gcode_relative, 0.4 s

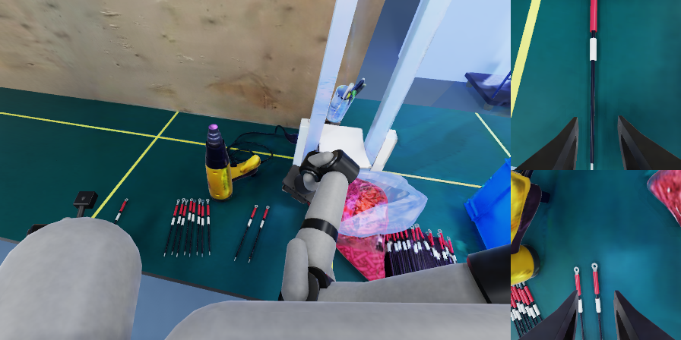R 550 -46 117, 44 30 -85, -34 -82 -46, 29. L 443 489 46, 57 0 -83, 1 -100 0, 33. Base. Camera 66 60 690, 70 -1 -71, 1 -100 2

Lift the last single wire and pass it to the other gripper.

T1 G91 G1 X2.0 Y8.5 Z-5.4 A1.3 B1.0 C-0.3 S30.0
T2 G91 G1 X0.1 Y4.4 Z-11.1 A-0.1 B-0.3 C0.0 S34.2
